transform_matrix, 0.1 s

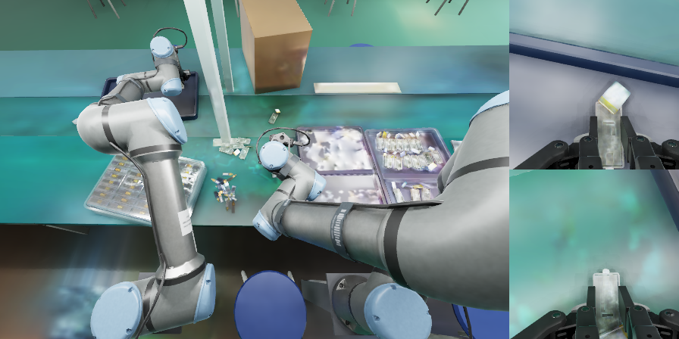R 469 -82 18, 37 -12 -92, -30 -95 1, 22. L 953 393 29, 45 15 -88, 32 -95 0, 22. Camera 77 -2 766, 45 1 -89, 0 -100 -1
right matrix: 0.877 -0.304 0.372 0.469 -0.278 -0.953 -0.125 -0.082 0.392 0.006 -0.920 0.018; gripper: 0.022
left matrix: 0.835 0.318 0.449 0.953 0.280 -0.948 0.151 0.393 0.474 0.000 -0.881 0.029; gripper: 0.022

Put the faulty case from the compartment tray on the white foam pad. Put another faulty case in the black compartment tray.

right matrix: 0.876 -0.304 0.373 0.469 -0.278 -0.953 -0.123 -0.082 0.393 0.004 -0.920 0.031; gripper: 0.000
left matrix: 0.835 0.317 0.450 0.949 0.280 -0.948 0.149 0.393 0.474 0.001 -0.880 0.040; gripper: 0.000
